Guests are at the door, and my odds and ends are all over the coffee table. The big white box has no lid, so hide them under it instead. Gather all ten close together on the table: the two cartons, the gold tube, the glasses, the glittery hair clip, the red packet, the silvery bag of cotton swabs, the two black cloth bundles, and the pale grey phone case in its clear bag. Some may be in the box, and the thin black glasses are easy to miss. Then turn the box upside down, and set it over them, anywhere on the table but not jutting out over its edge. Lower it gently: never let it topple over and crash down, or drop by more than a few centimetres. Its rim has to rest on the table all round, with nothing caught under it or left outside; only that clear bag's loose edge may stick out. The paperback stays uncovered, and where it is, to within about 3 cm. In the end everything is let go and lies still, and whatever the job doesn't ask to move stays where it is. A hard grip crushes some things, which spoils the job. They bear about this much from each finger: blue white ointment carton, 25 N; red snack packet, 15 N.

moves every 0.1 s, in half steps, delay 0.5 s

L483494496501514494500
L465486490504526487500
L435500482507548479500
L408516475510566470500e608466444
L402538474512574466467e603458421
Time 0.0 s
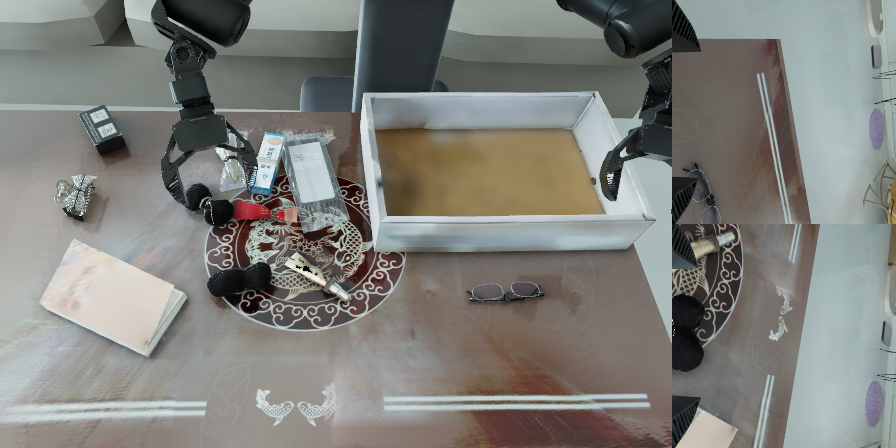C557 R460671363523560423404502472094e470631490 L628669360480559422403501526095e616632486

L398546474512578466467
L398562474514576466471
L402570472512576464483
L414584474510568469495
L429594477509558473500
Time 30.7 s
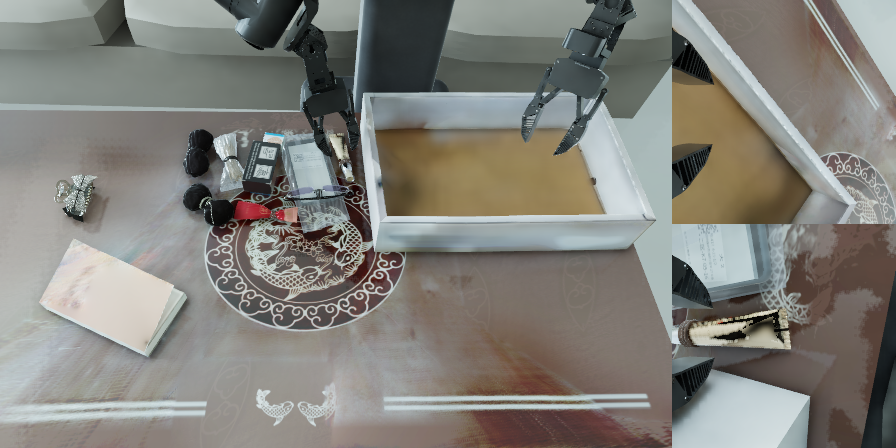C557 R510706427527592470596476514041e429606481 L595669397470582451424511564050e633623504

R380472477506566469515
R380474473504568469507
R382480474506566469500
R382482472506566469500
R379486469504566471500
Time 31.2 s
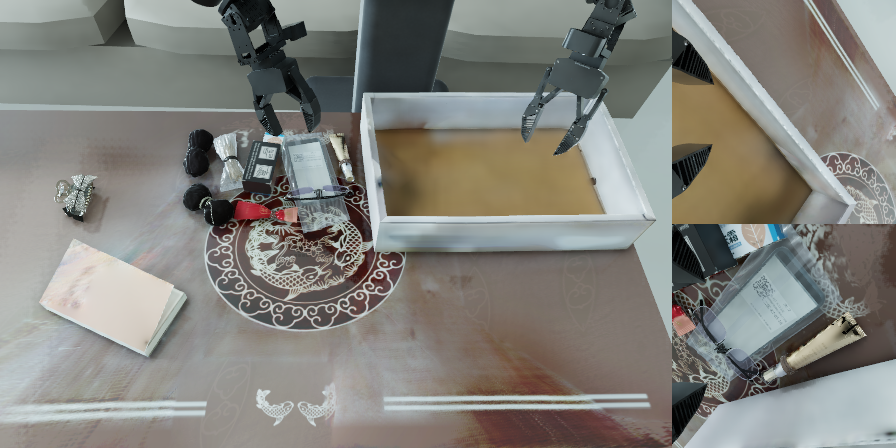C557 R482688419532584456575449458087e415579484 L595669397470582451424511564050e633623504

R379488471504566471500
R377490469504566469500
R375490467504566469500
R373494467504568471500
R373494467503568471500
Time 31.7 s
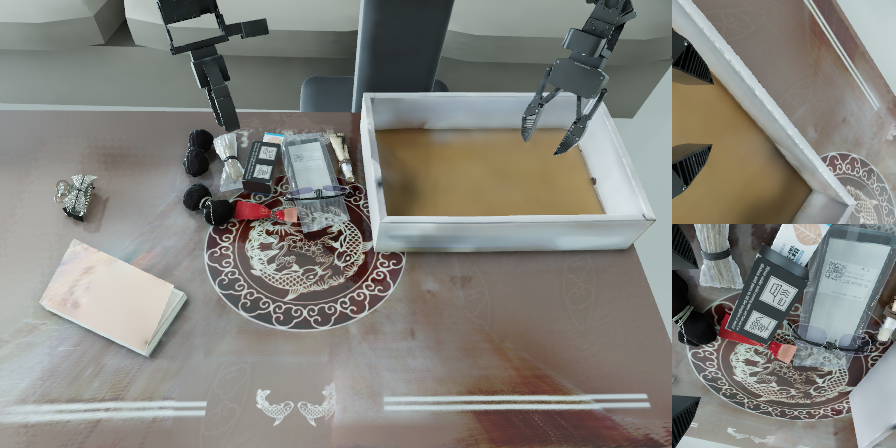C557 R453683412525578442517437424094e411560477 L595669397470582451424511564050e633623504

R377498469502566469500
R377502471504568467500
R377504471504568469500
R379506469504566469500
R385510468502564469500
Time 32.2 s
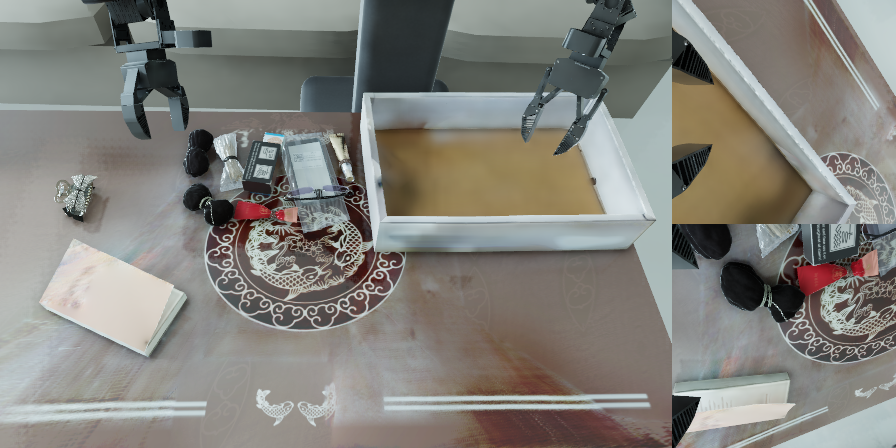C557 R422681404508576435450447432094e411557476 L595669397470582451424511564050e633623504

R387512468503562471500
R420516476502544482500
R447514478499526490500
R479510491499512494500
R489502495
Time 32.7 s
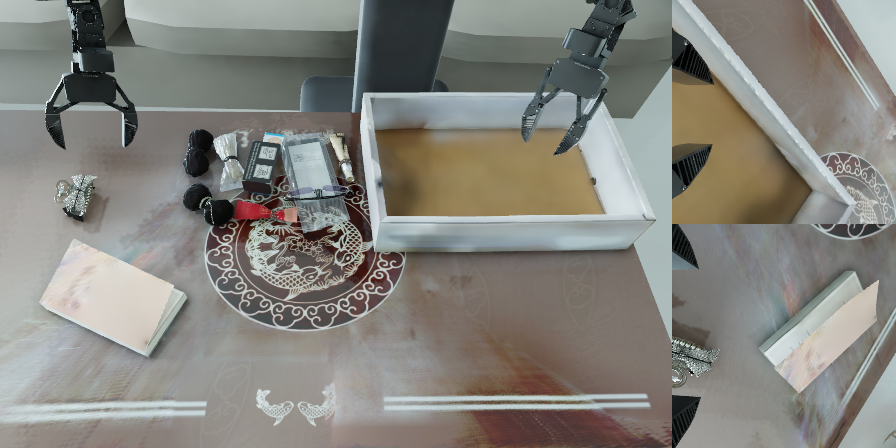C557 R395683399494579439409470470094e411562478 L595669397470582451424511564050e633623504

R496498497
hold
hold
hold
hold
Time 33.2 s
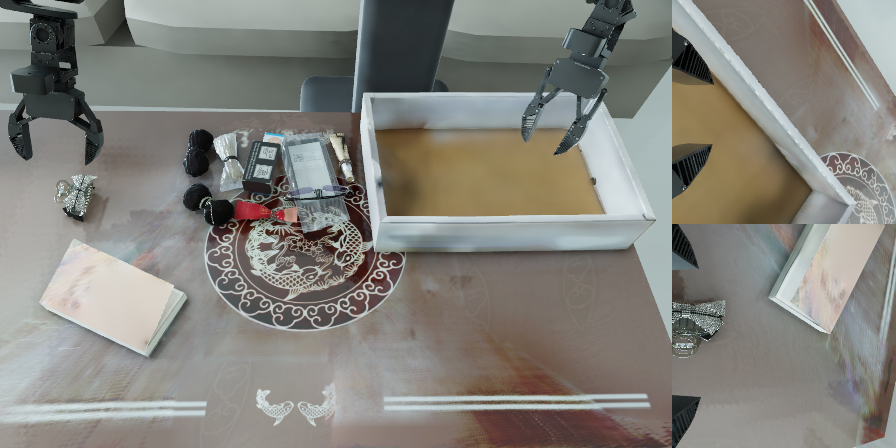C557 R381687395488581442401483497094e412572480 L595669397470582451424511564050e633623504

R494520499
R492542499
R494562501
R494568497
R496568497
R496564499
R496548500
R496534500
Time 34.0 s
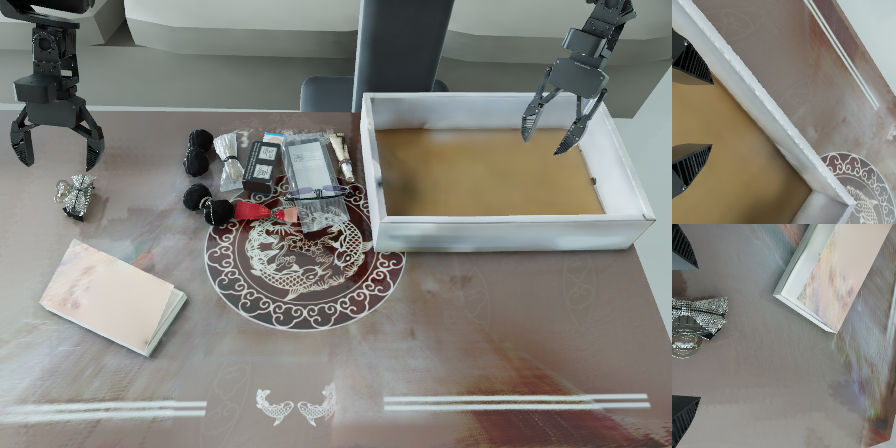C557 R380693395488581443402483496094e414579480 L595669397470582451424511564050e633623504

R496514499
R498504500
hold
hold
hold
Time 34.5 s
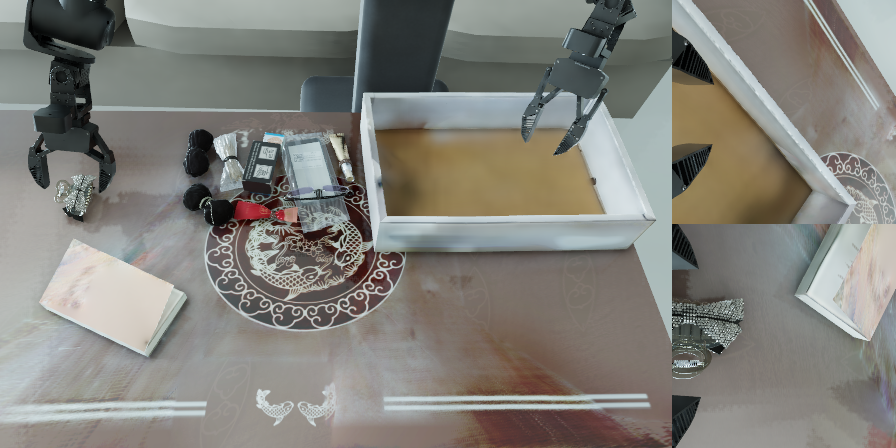C557 R379709395488581442402483497094e422596478 L595669397470582451424511564050e633623504

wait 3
R500500500500500502460
R500500500500500502460
R502500500500500500460
R502500500500500500468
R500500500500500500483
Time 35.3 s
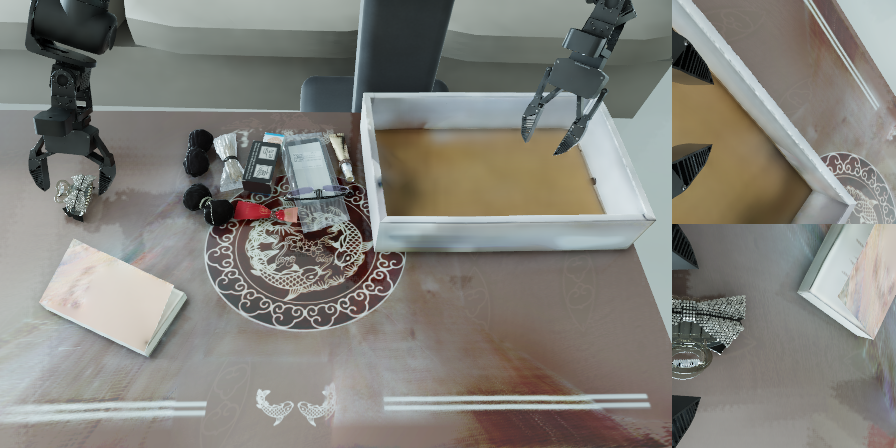C557 R379710395488581442402483497094e423598477 L595669397470582451424511564050e633623504

R500502500500502500485
R500502500500502500485
R500500502500500500485
R506480503
R512460502
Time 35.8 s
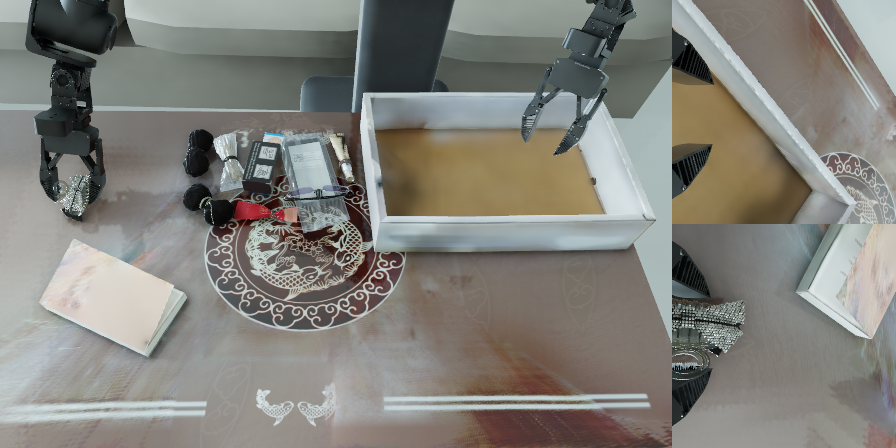C557 R379710394487580442402482497058e423597477 L595669397470582451424511564050e633623504

R543438509
R575430519500496500490
R606442529502490498490
R619452534502490498490
R625466537502492498490
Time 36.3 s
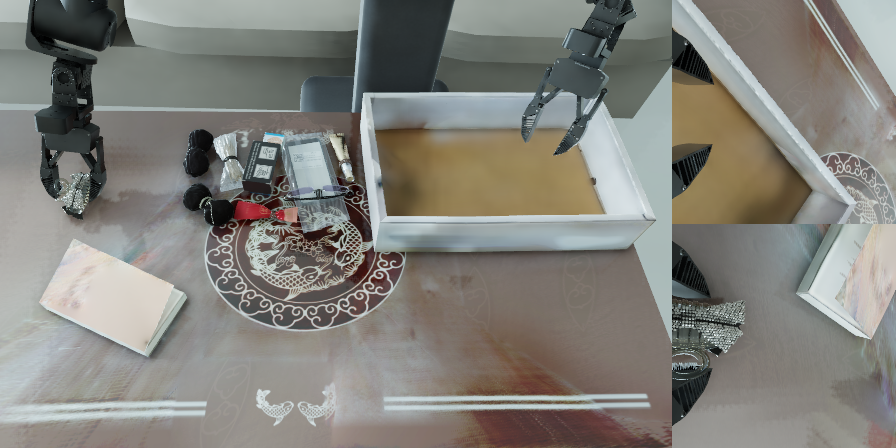C557 R380706395486581442402482498058e420591479 L595669397470582451424511564050e633623504

R626472539502492498490
R628480543501492496490
R626482539502492498490
R625486537502494498490
R625486535500494498490
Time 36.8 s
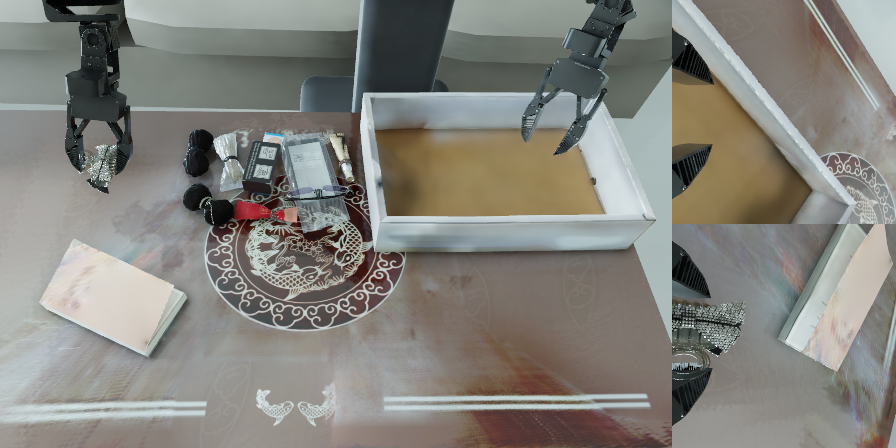C557 R402690400487580441402481495057e412570481 L595669397470582451424511564050e633623504

R625490537500494498490
R628494539501494496490
R627496535500494496490
R626496529500494498490
R626500529500494496490
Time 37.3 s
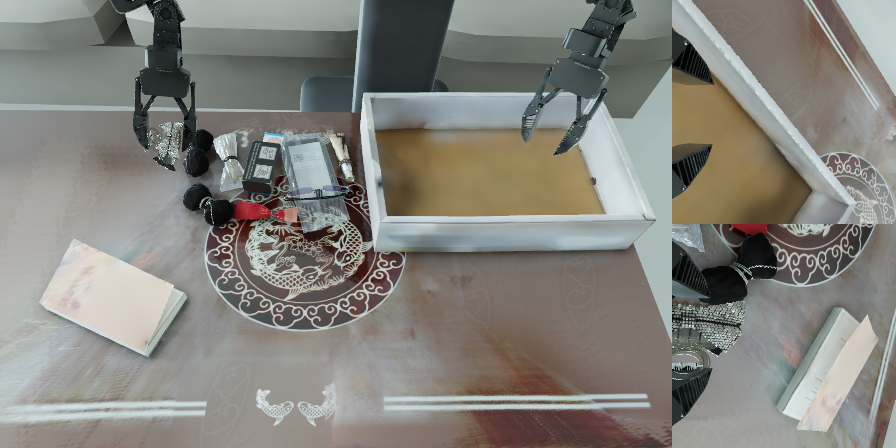C557 R433685410490580441402481490057e411565479 L595669397470582451424511564050e633623504

R624500525498494496490
R623512531500496498490
R625516531500496498490
R604542523500496496490
R581568518500496496490
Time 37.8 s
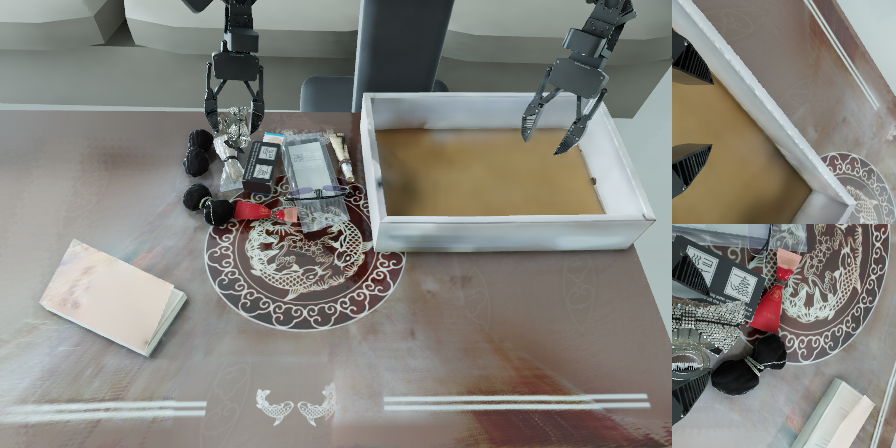C557 R464685419494581441403481484057e415579487 L595669397470582451424511564050e633623504

R536580512
R511574507
R496552499
R498534498
R498514496
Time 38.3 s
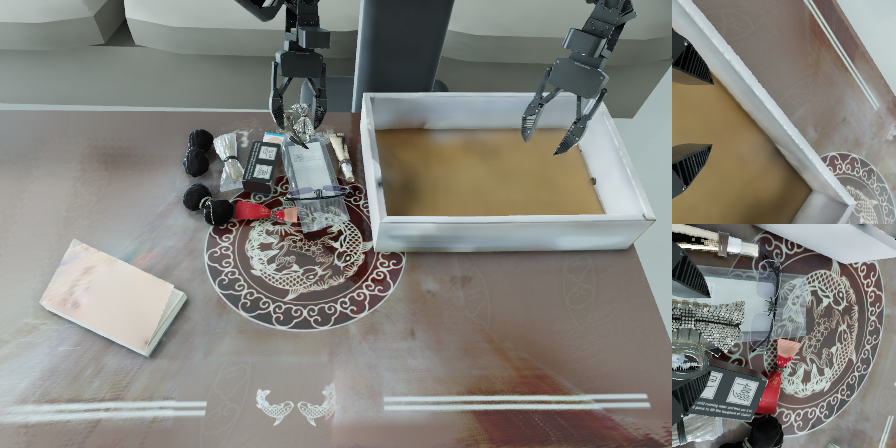C557 R491694426498580440404483480057e426601497 L595669397470582451424511564050e633623504

R500504496
hold
hold
hold
hold
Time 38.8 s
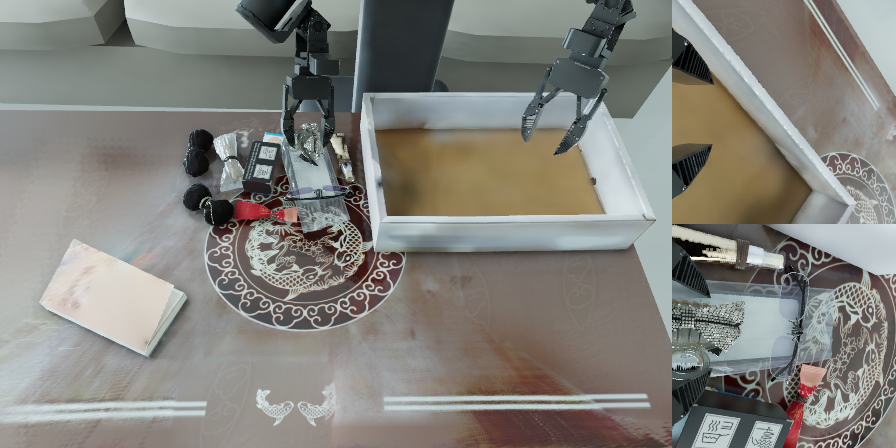C557 R492706427498581441404483479057e433608499 L595669397470582451424511564050e633623504

hold
R500500500498500500523 L518492498501496506500
R500500500498500500523 L535482494503494510500
R500500502500500500519 L577490486506486517500
R500500502500500500508 L604500481509482525500
R500476500 L628512478511478527460
R500452500 L630516474511476527460
R516424466502496488500 L630522474511476527460
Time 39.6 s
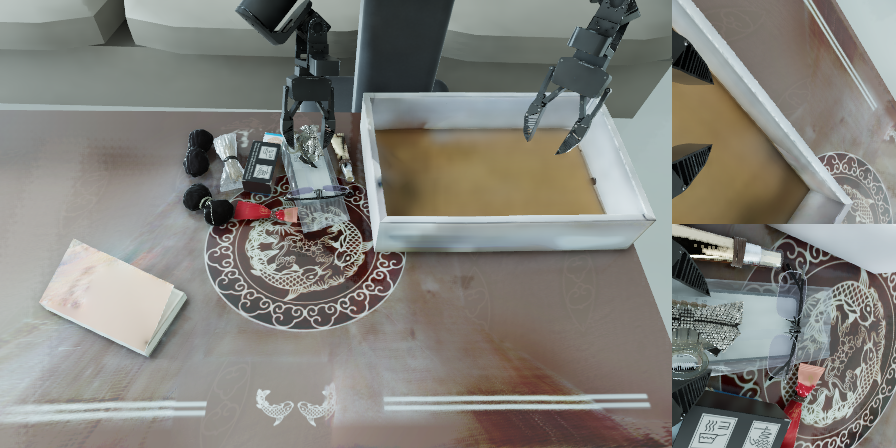C557 R493706427498580440404482480071e433608499 L598667396467581451423507563050e633623503

R533410440505494475500 L626526474510478529475
R542418396500492466460 L626534474510478529488
R552442383501488460460 L624538475512478529500
R549462373503488457460 L610546478511480525500
R546474369505490457460 L598552480509482523500
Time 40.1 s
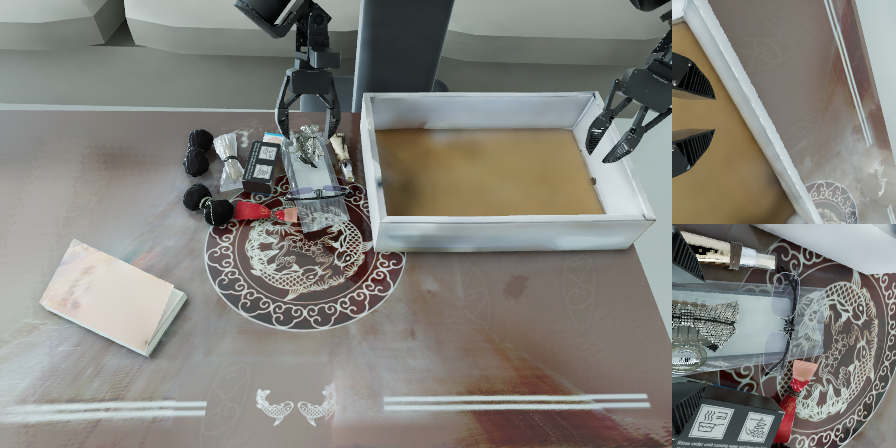C557 R494699427502582443403487478079e431607497 L625670392455576453415480550012e635623499

R545486374505492459460 L561550488506488515500
R543494376503492459469 L533542492503494508500
R531504409503494471484 L508524497
R514510438502496484500 L502506500
R507510473501498492500
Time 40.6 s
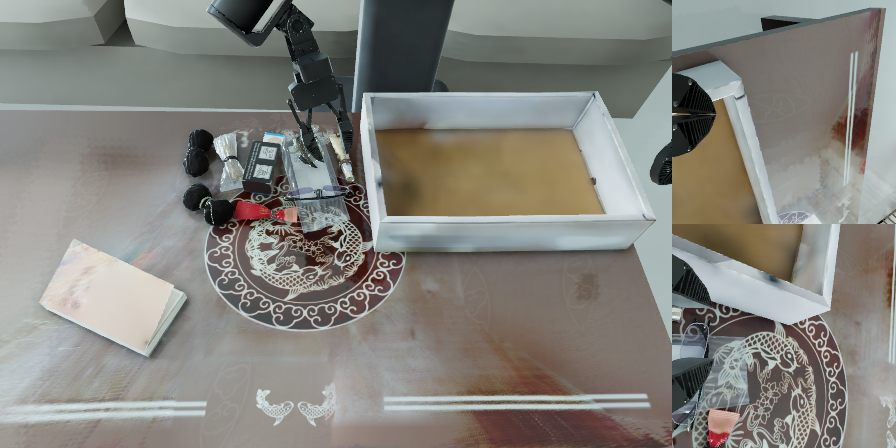C557 R509686400539577450409525468032e430607485 L653681386445568451416456532000e641622486

R497506488
hold
hold
hold
Le523482509
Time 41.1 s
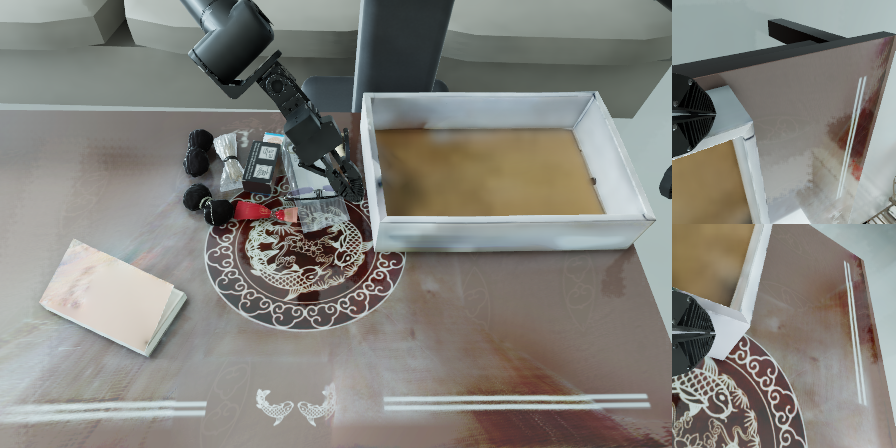C557 R517685380559567454419547464000e437613473 L658686385445567451417453529000e644620480

Le546466516
L505508507e555456519
L501510508e554450515
L507512511505500495500e560442511
L514514512505500493500e561434507
L513514510505498493500
L511510509504496498500
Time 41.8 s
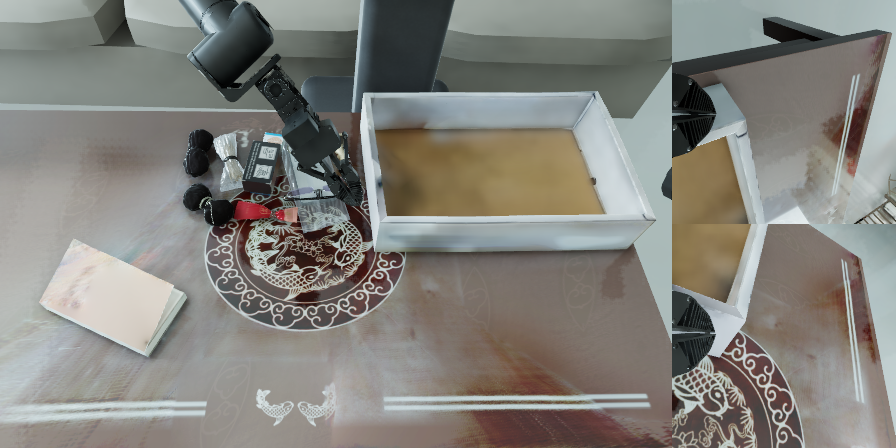C557 R517686380558567454419547465000e437614473 L657684384443565450418452531000e649616482

L504502503
L506500499
hold
L498496498
L500496498
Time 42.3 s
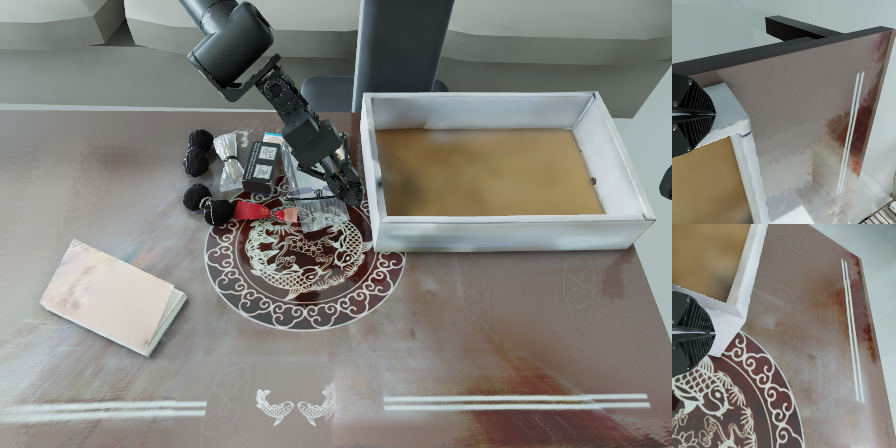C557 R517686380558567454419547465000e437614473 L657686385444566451417453531000e657608483

hold
hold
hold
hold
hold
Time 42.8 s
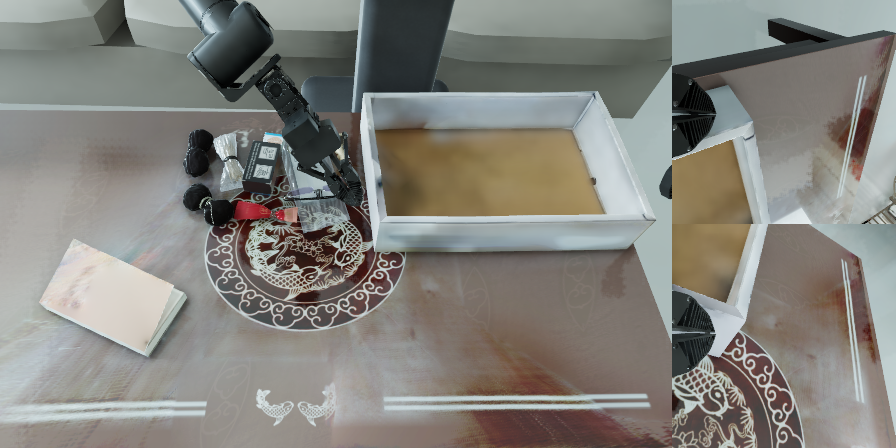C557 R517686380558567454419547465000e437614473 L658686385444567451417453530000e659606484

hold
R506518501 L497518494500502500500
R510538503 L497538490
R513560504 L489558493
R510570503 L486568498
R514568502 L480566500
R516560498 L480562498
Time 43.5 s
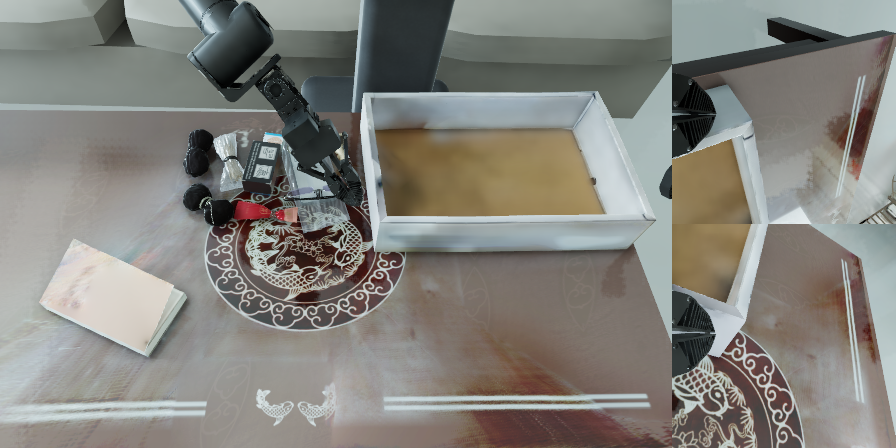C557 R517686380558567454419546464000e438614473 L658686385444567451417453530000e658607483

R518544498 L477544497
R518530500 L475530497
R520514498 L475516497
R522506497 L474510501
R522502499 L478504501
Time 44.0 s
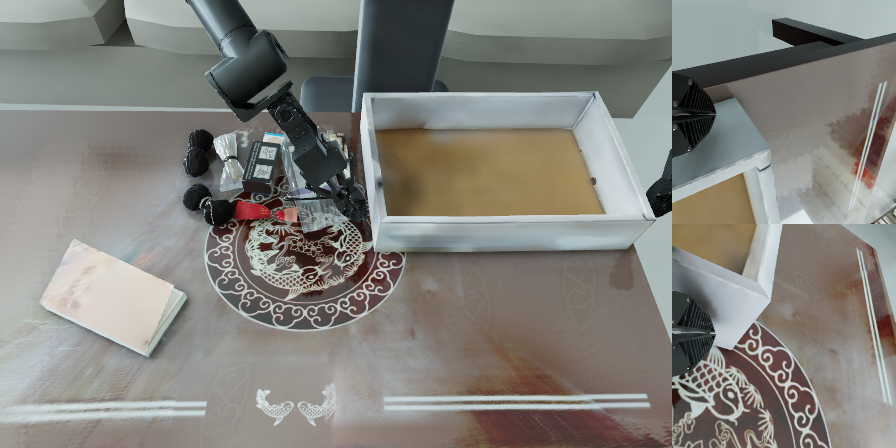C557 R521703381559567454419547464000e446620472 L655703384444567451417453531000e653612476

R527498503 L472502501
R527494505 L474502503
R525492505 L474500503
R525492507 L474500503501504506500
R525492507 L474502503501504506500
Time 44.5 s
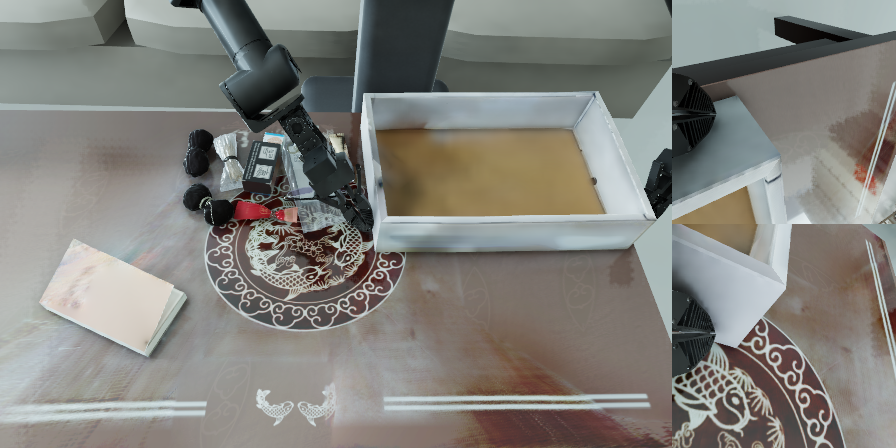C557 R523708380557568453418545465000e450623471 L652707383445568451416454530000e650615474

R525492505 L474502503501504506500
R525492505 L474502503501502506500
R525492507 L474502503
R525492507 L474500503
R525478505 L476488503499504504500
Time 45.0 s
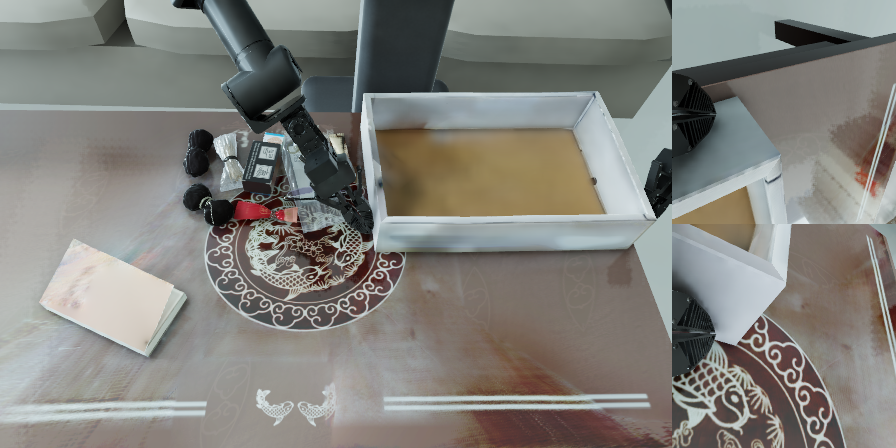C557 R523708380556568453417544466000e451623471 L652707383446568450416455530000e650615475

R523464505 L476474503497504504500
R525430503495498493500 L478440499493502507500
R524406501491498493500 L479416497491502507500
R527382503489498491500 L480394498488504503500
R527368503487496492500 L480382500486504504500
R527360503485496492500 L478374503484504504500
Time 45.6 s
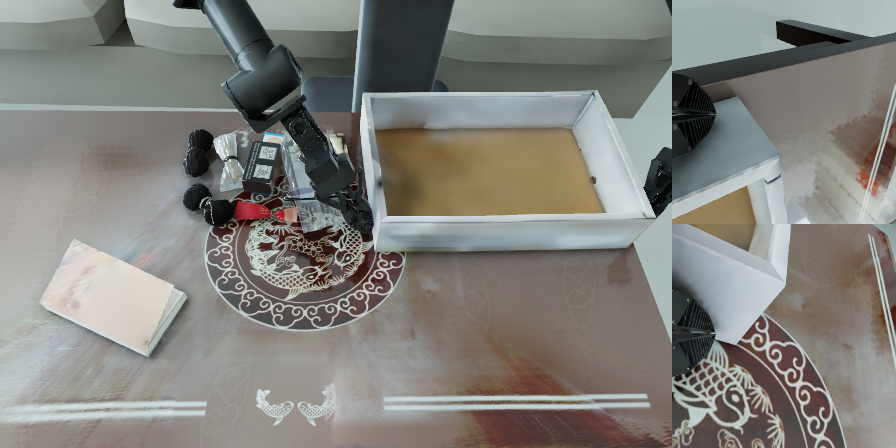C557 R523707380555569453417544466000e449622472 L652705384447569451415456530000e652613478

R525356505483496492500 L478370503484504504500
R525362507483496492500 L478372503482506504500
R527370509483496492500 L480380502482506504500
R525386509485494492500 L478398503484504504500
R524400511485494494500 L478410503484504504500
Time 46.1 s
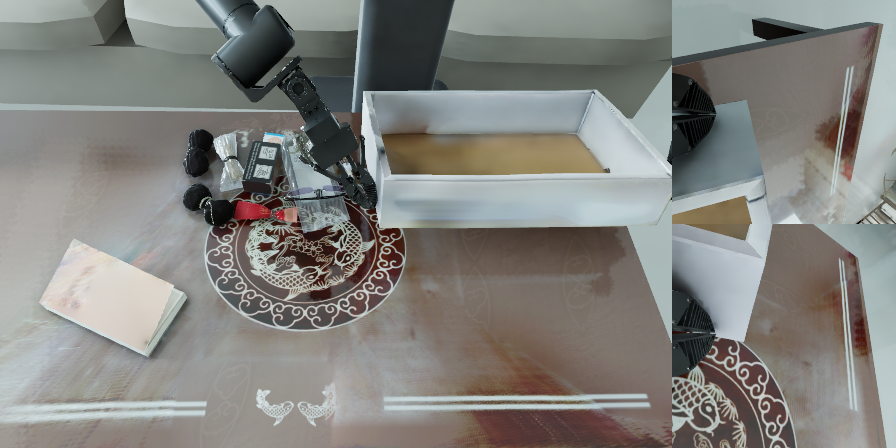C557 R523682379555564446417540462000e442618476 L652680383447563444415459533000e657607490

R522424511485496494500 L476432505485504506500
R524438513487494494500 L478446503485504506500
R522456511489494493500 L474462503487506506500
R521464509489496493500 L474470503489506505500
R522476513495496493500 L474480505493506505500
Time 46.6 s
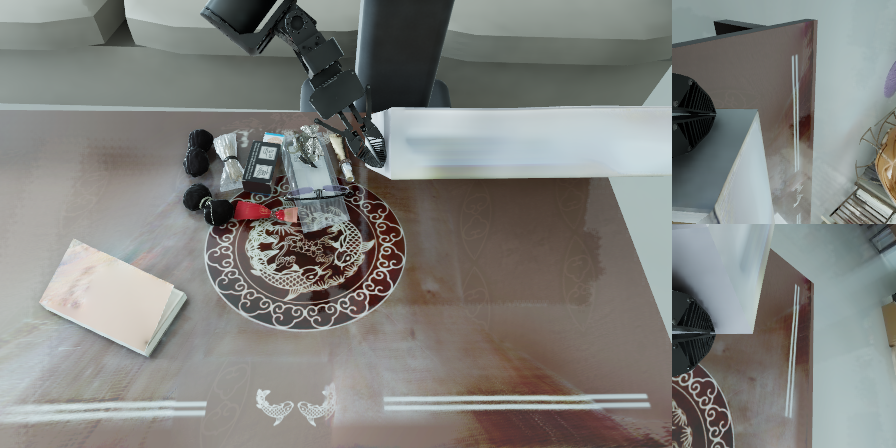C557 R523654379555555438417534457000e435613480 L652653383447556436415465539000e659602501

R522482513497494494500 L476486503495506505500
R522484511497494494500 L474488503497506504500
R522484511499494494500 L474492503497506504500
R522486513501494494500 L476492503499506504500
R522488513501494494500 L476492503499506506500
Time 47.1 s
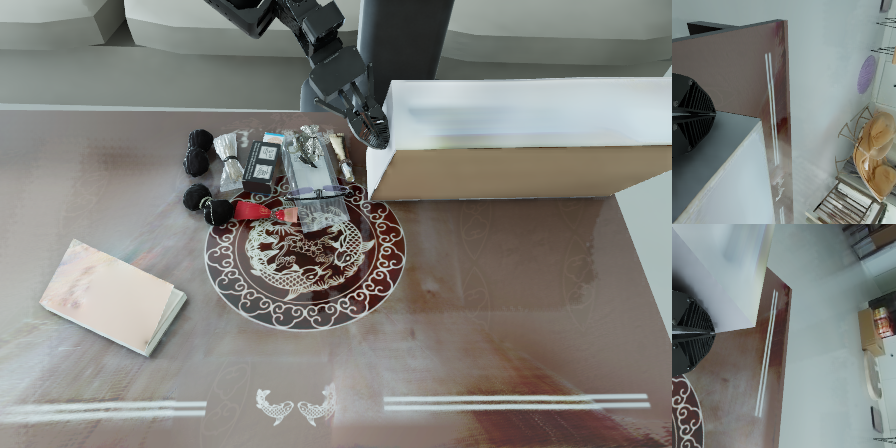C557 R524647379555549433417531454000e434611482 L652646383448550431415468541000e657602505

R522488513501494494500 L476494503499506506500
R522488513499494494500 L476494503499506506500
R522488511499494494500 L476494503499506506500
R522486511501496494500 L476492503499506504500
R522488511501496494500 L476492503499506504500
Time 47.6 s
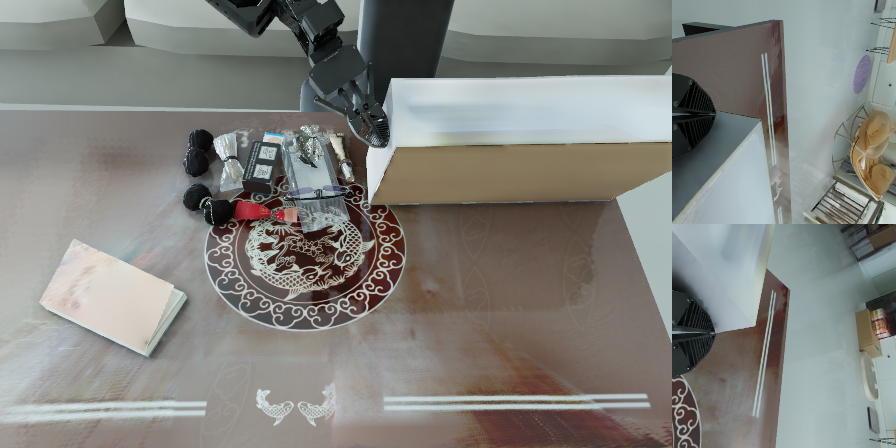C557 R524647379556549433417530453000e433611482 L652645383448549430415469542000e657603505

R517470510499494494500 L474474501499506504500
R515450508497494494500 L472456499497506504500
R494422497493496495500 L452428488491506505500
R476408489489496495500 L433416480489506505500
R448414474487496496500 L405416465486508504500
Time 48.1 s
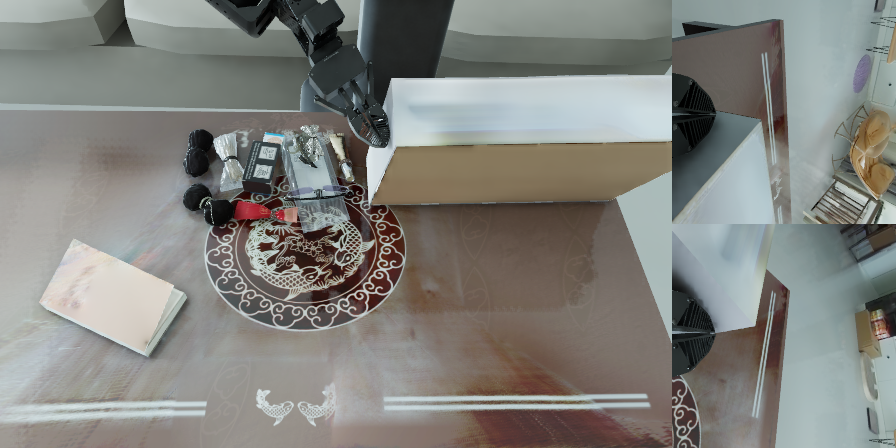C557 R524646379556548432417530453000e433610482 L652645383448549430415469542000e657603505

R432426468489496493500 L390424455486508504500
R414444458489498495500 L371440451487510506500
R408458455490498497500 L365454452486510504500
R406472455494498497500 L361466453491508505500
R404478454494498497500 L361472453493510507500
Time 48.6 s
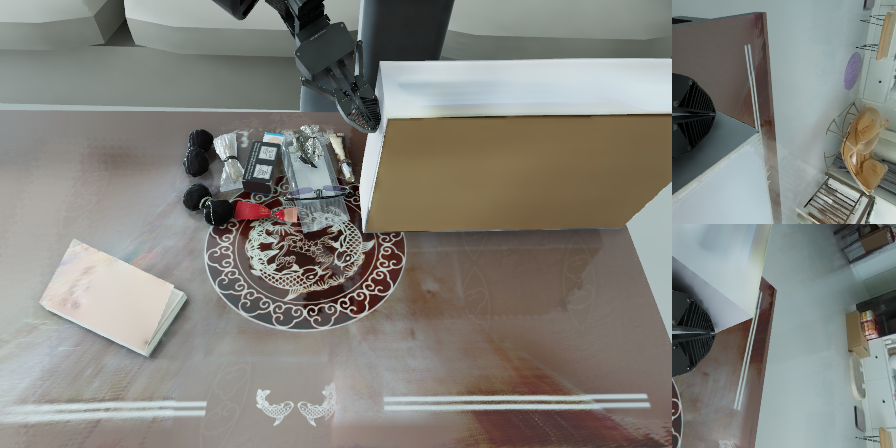C557 R516632375557544430418528451000e428604482 L645632379448545427414471543000e656604504

R401486452 L359480451495510507500
R403492452 L359486453497510504500
R401498448 L359494453499510504500
R403500448498500498500 L361498453499510506500
R407516449 L365514454499510506500
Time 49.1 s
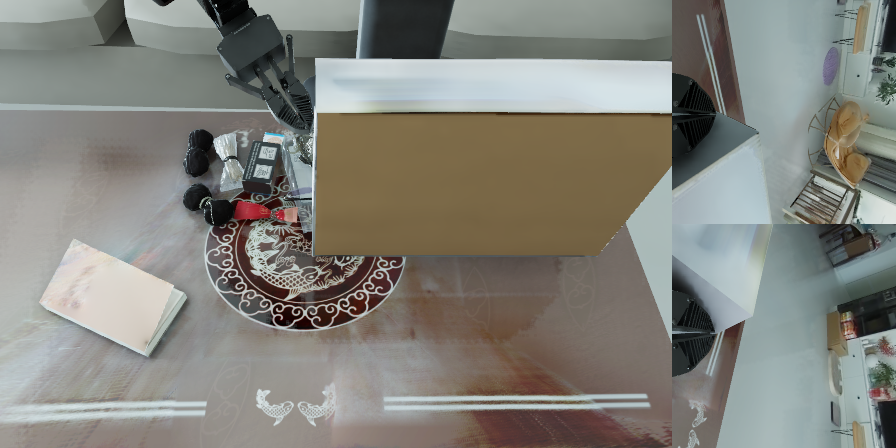C557 R490624363557538428418525448000e420594483 L619624364448540424415475546000e653611492

R411524451 L370524456499508506500
R430536458 L387536466499508506500
R447542466 L406540475499508506500
R477538481 L436538488500506504500
R497526490 L456528499501506506500
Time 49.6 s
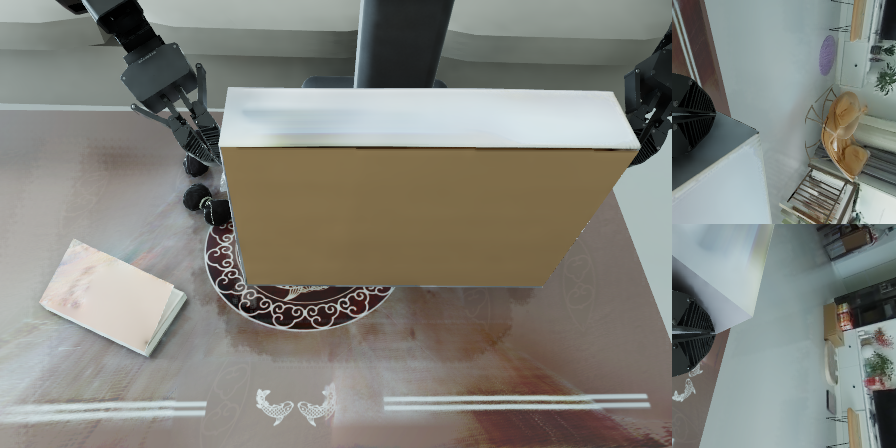C557 R465626351557538427418525449000e419591479 L593626351447539425415476547000e647618476

R512506497 L470508504499506506500
R516496498 L475498507499506504500
R518488498 L475492509499506504500
R518488500 L477492509499506504500
R518488500 L477492509499506506500
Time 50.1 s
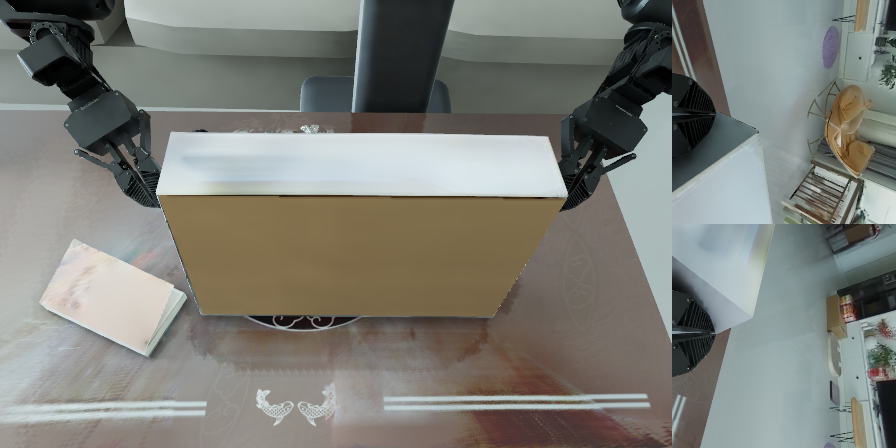C557 R448638343556539427417525450000e422595472 L576638343446539425416476548000e637623467

R518488500 L477492509501506506500
R518488500 L477492511500506504500
R518488500 L477490509499504504500
R518488500 L477488507499504506500
R518488500 L477488509499506506500
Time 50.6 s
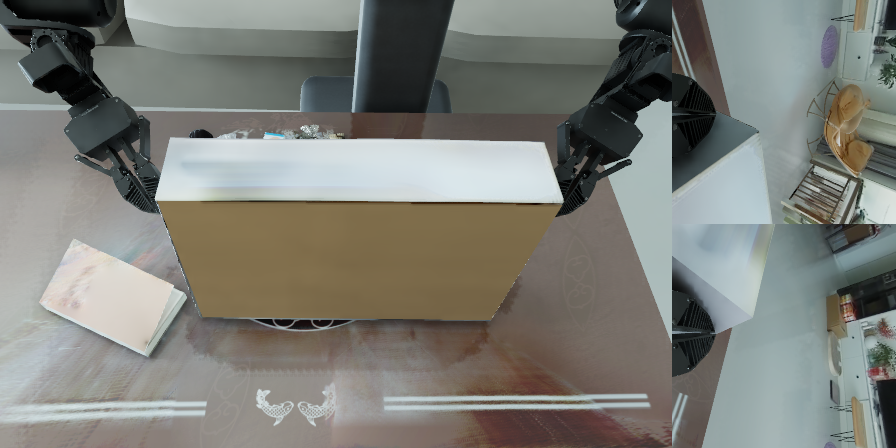C557 R447639343556539427417525450000e423596471 L576639342446539425416476548000e636623467

R518488500 L477488509499506504500
R518488500 L477488509499506504500
R518500502 L477500511499506504500
R519510504 L475510511499506504500
R519518510 L474520517501504506500
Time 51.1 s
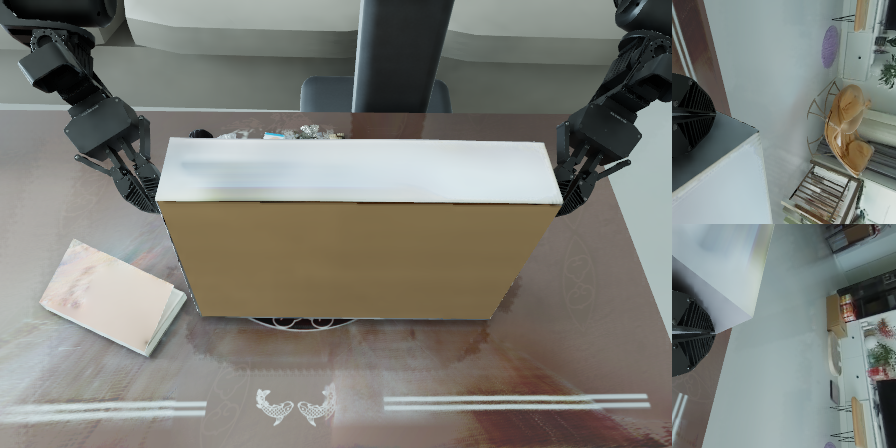C557 R447639343556539427417525450000e423597471 L576639343446539425416476548000e636623467

R520516514 L474518521501504506500
R520512518 L473514526501506506500
R521508520 L471512530500506504500
R522512530 L471516542502506504500
R521518542 L472520552504508503500
R520518562504496498500 L475522574504508503500
R522516578506496497500 L475520590505508505500
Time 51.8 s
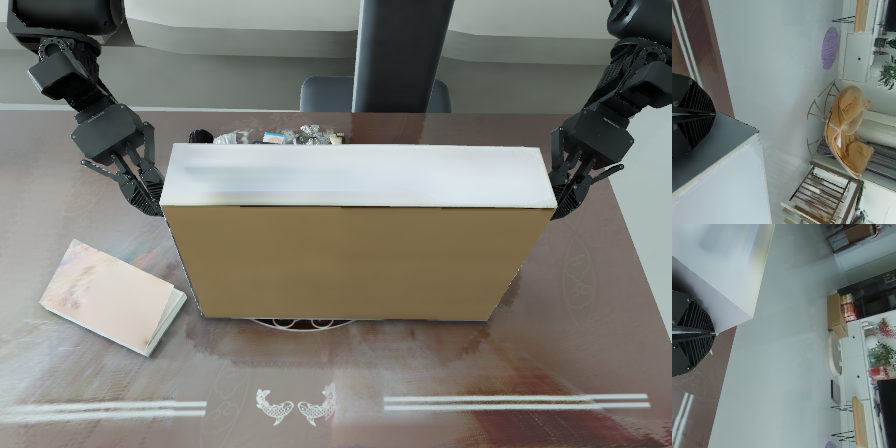C557 R447643345556538426417524450000e423598473 L576643344446537424416476548000e636624471

R519514556504496498500 L476518565507506505500
R517510556506496497500 L476514565510506503500
R517506572510496497500 L478510581512506502500
R517504572510494497500 L478508583511506505500
R517504572510494497500 L480508583511506505500
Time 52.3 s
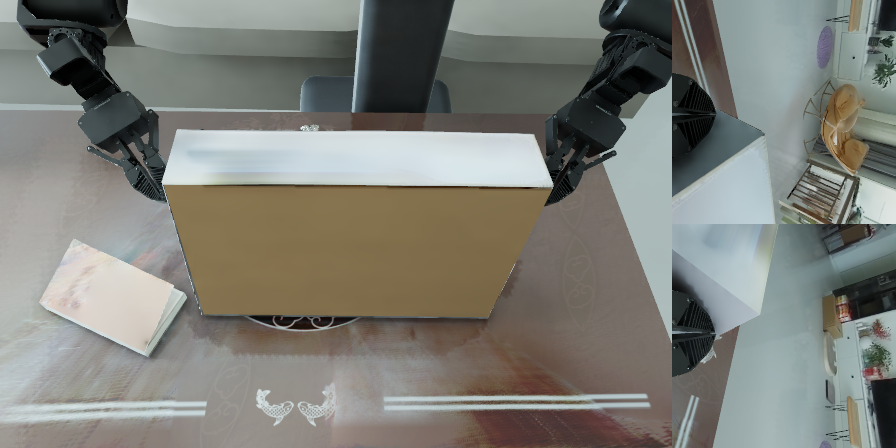C557 R447644354555537425417524450000e422596481 L576643354446536424416477549000e638624479

R517504572510496497500 L478508583513506504500
R521502568510496497500 L477504577511506505500
R520496546506496497500 L479498555507506505500
R517494536504496498500 L475496545507506505500
R514496534504496498500 L471496544507504505500
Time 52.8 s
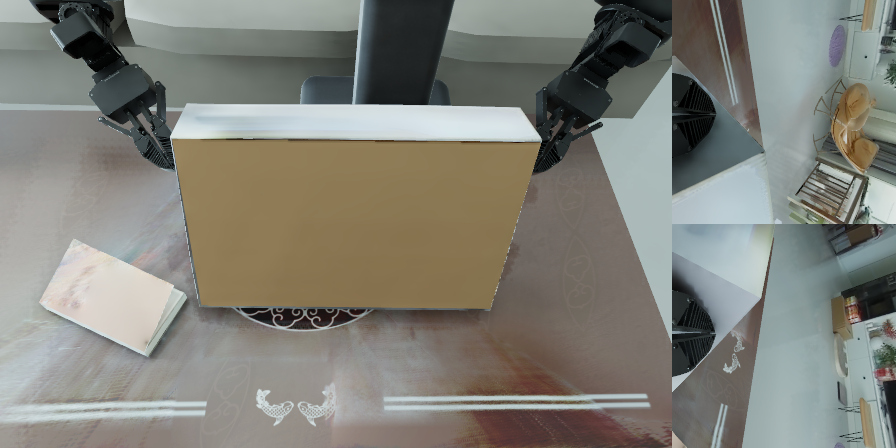C557 R447646369556541428417527451000e419590493 L576646369446541426416474547000e641621491

R514496533505496495500 L471496542507504505500
R515496526505496495500 L472496536505504507500
R519494520503496496500 L473494529505506507500
R520492518501494496500 L473494526505504505500
R520492516501494496500 L475492525503504506500
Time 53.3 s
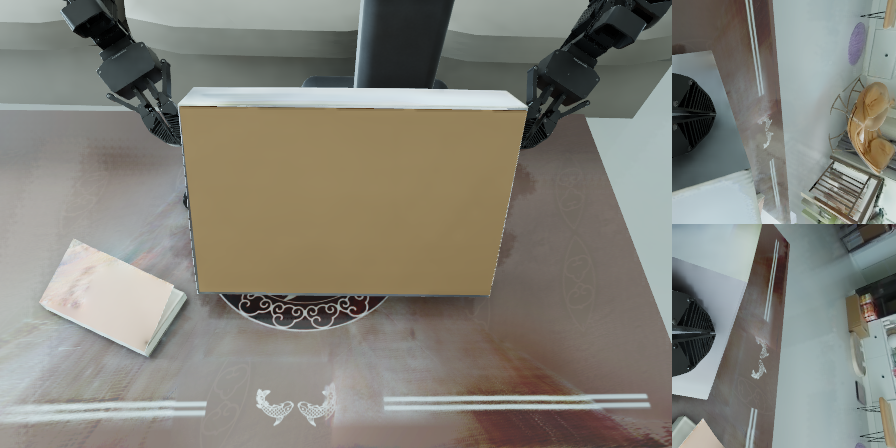C557 R447648380555546430417529453000e419587502 L575648380446546429416471546000e642618500

R518492516501496496500 L473492528503506508500
R520494516501496496500 L473494528505506505500
R520492514501494496500 L475492523503506506500
R521490507500494496500 L476490517501506506500
R523490503500494496500 L475490513501504506500
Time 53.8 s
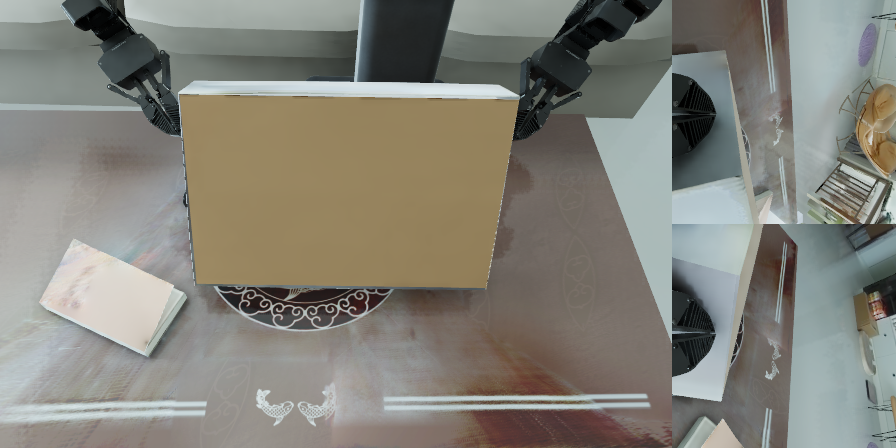C557 R445649386555549432416531455000e420585506 L574649386447549431415470544000e642617504

R524490501500494496500 L477490511501504506500
R524490501500496496500 L477490511501506506500
R524490501500496496500 L477490511501506506500
R524490501499494494500 L477490511501506506500
R524490501499494494500 L477490511501506508500
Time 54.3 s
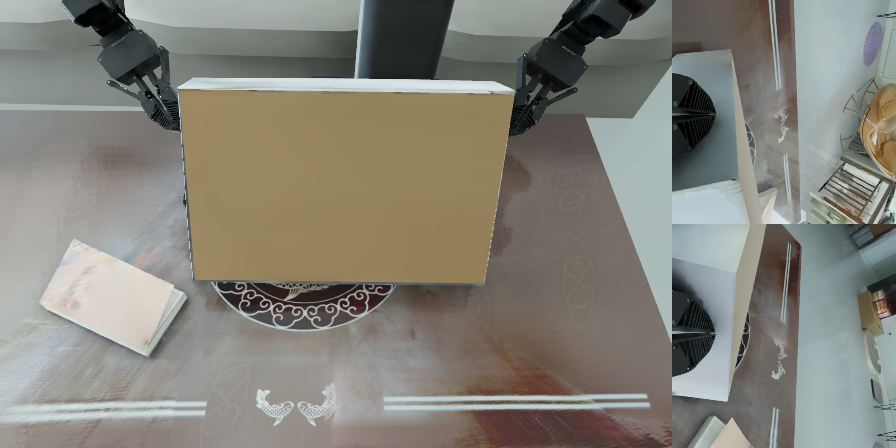C557 R445650388555550433416532456000e420585508 L573650388447550432416469544000e642617505

R523490503499494494500 L477490511501506508500
R523490503499496494500 L477490511501504506500
R522490501500496496500 L477490511501504506500
R524490501498496496500 L477490511501506506500
R522490501498494496500 L477490511501506506500
